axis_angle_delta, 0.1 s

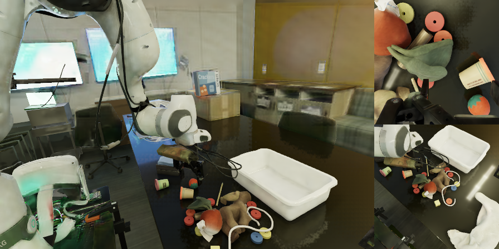R 497 151 120, 2 -2 -100, -49 87 -3, 82. Camera 261 -432 555, 36 88 -30, 92 -40 -7

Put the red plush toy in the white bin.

position: 0.7 -3.4 0.3; rotation: 0.00 0.00 1.00 9.6; gripper: 8.2
